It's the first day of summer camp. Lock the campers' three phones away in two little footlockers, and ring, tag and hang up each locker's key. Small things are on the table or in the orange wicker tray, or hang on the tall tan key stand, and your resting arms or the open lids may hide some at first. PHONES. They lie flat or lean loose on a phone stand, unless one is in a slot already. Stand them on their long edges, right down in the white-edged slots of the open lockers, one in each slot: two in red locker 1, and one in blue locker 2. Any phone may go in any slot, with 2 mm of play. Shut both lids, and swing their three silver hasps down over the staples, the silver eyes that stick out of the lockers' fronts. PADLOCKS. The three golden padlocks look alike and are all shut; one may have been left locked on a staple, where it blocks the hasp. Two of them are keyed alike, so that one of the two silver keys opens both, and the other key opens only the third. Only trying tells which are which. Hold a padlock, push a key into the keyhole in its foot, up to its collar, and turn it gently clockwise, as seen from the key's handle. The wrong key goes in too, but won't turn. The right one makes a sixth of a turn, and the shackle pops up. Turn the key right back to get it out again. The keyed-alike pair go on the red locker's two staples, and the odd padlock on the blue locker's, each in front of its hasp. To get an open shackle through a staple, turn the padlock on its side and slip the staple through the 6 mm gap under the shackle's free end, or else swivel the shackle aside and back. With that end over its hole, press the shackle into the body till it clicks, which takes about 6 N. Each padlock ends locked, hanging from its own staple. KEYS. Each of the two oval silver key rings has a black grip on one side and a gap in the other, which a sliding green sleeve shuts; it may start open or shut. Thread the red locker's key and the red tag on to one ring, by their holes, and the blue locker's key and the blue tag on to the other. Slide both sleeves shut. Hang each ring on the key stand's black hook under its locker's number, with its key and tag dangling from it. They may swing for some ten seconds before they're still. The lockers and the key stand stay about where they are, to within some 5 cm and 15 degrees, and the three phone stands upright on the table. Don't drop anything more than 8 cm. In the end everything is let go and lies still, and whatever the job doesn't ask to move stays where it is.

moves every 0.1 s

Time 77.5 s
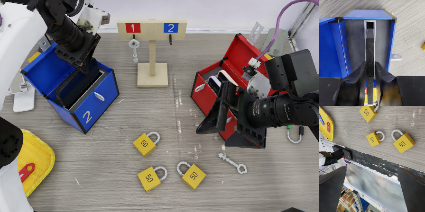C561 R532623300445580525581558492086 L449633355518594528585500447013

L503504503
L502503503
L502502502
L501502501
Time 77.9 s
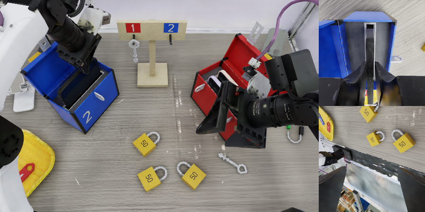C561 R532623300445580525581558492086 L450634356518594528585499447013

hold
hold
hold
L500502499
L500505499
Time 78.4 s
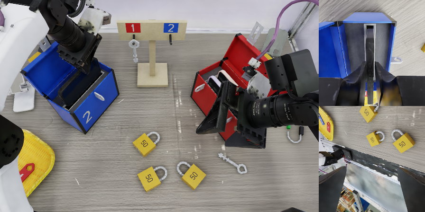C561 R532623300445580525581558492086 L450634356519594528585499447013

L500507499
L500507500
L500504500
L500503499
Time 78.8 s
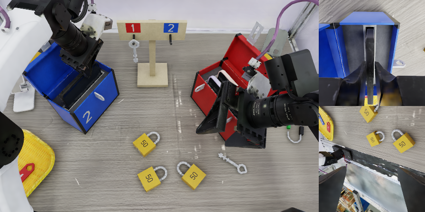C561 R532623300445580525581558492086 L450638356518595527585499447013

L500501500
L500500499
L500498500
L500497500503500499490
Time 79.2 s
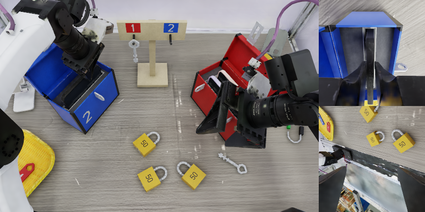C561 R532623300445580525581558492086 L450642356518595526584499446013

L500495500504500499490
L500496499504500499490
L500494499504500499490
L500491500504500499490
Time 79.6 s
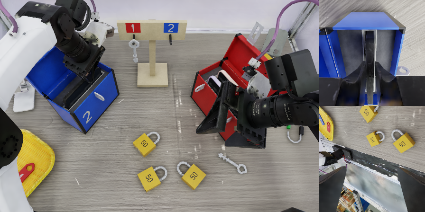C561 R532623300445580525581558492086 L450645356518595526584499446013

L500494500504500499490
L500496500503500499490
L500498500503500499490
L500500501
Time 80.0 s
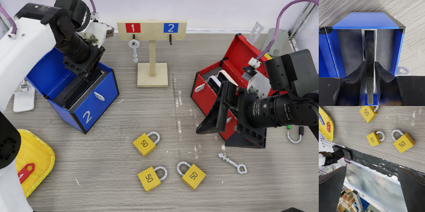C561 R532623300445580525581558492086 L450645355518595527584499446013

L500503501
L500504501
L501507501
L501510501
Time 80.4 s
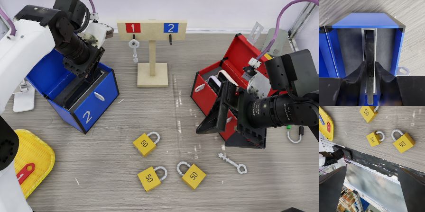C561 R532623300445580525581558492086 L450645355518594528584499446013

L501511502
L500500500
hold
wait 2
L500500500500500500516
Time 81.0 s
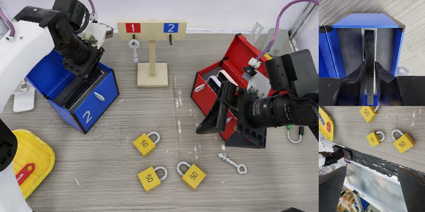C561 R532623300445580525581558492086 L450645355519594529584500446013

L500500500500500500516
L500501500500500500514
hold
hold
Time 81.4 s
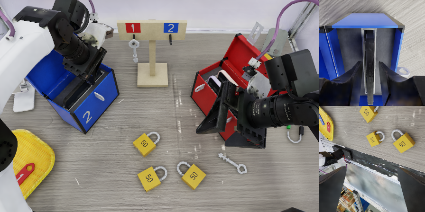C561 R532623300445580525581558492086 L450645355519594529584500446028

hold
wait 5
R509500500502498500460 L500494499
R518500501505497499460 L500488499
R532498502508494499460 L499476499
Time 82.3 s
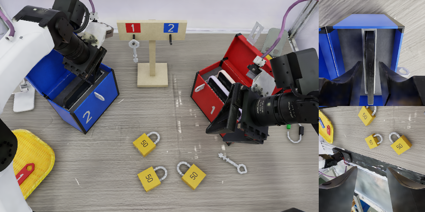C561 R534623302446580527581558491048 L450644356519594529584500446028

R539497499510489498460 L499466498
R534497494509487498460 L498468496
R530495492510484498472 L495466489498501498472
R527494492510483498494 L491465484497502496472
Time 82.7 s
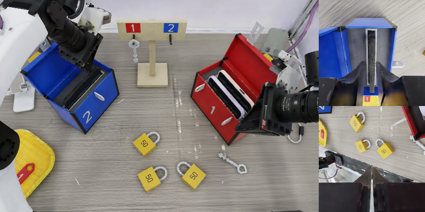C561 R548622305448578534583556500000 L450633357521592533584500446009

R526494493510483499500 L489464483498503494483
R528494496510484498500 L485460481501504492500
R525496498509483498500 L483459476502505491500
R525496499509483498500 L483452471505506489500
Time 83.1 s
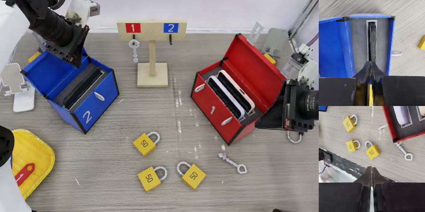C561 R559620308448576538585551513000 L446626355527591532584494445000

R515497497507486500500 L488454475506506491500
R516496499508485499500 L484454474510507491500
R518495502510485499500 L480460472511508490500
R522493507511485499500 L475464471512508489500
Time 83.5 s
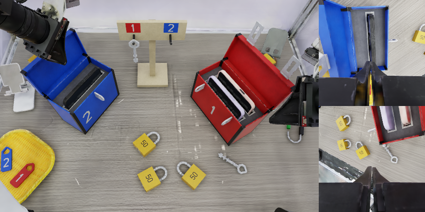C561 R568619310448575542586546524000 L440616349536585537581490442000

R525494511513485498500 L467472477515507489500
R522494513514483497500 L464480486518508490500
R519493514514483497500 L466489492519509491500
R516494517514484497500 L466496503519509493500
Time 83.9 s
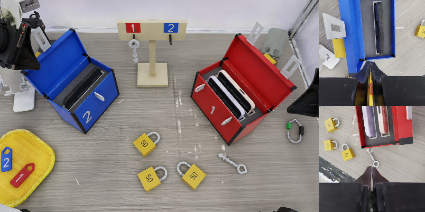C561 R578617316449572546585536538000 L427613343544577545580489441000

R513495519514485497500 L468501510520509494500
R511496521514486497500 L469503515520509495500
R505496515511489498500 L479499512517508497500
R506496524514489497500 L482507511514507499500
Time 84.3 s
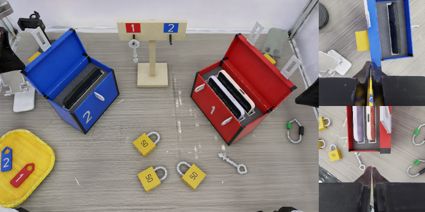C561 R584617322449570549583526549000 L416616346550568554577494437000

R507497532517488495500 L484517511511507500500
R507497532516489496500 L487517510510506499500
R505501538517489494500 L493515506508503499500
R502503542518489493500 L503515503507502499500
